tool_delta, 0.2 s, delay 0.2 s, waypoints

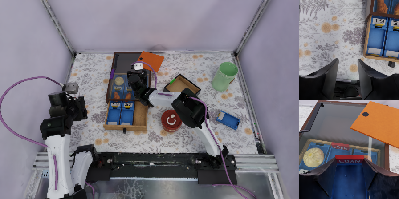R -95 845 636, -16 24 96, 99 4 15, 51. L -332 746 363, -5 71 71, 100 -1 8, 38. Camera 966, -2 87 49, 100 2 0

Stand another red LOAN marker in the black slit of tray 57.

R495500500500497494459 L500500500500500501499
